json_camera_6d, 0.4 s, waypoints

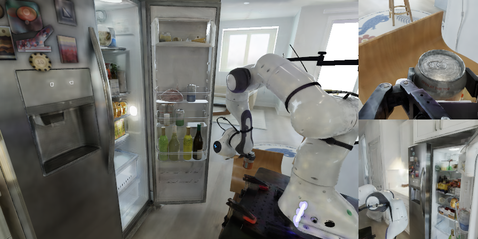R 483 244 1192, 78 25 57, 50 29 -81, 67. Camera 1342, 2 -95 -30
{"arm": {"position": [0.483, 0.244, 1.192], "rotation": [0.371, -0.923, -0.105, 0.504, 0.295, -0.811], "gripper": 0.067}}

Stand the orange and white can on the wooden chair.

{"arm": {"position": [0.503, 0.280, 1.222], "rotation": [0.369, -0.922, -0.115, 0.500, 0.301, -0.812], "gripper": 0.048}}
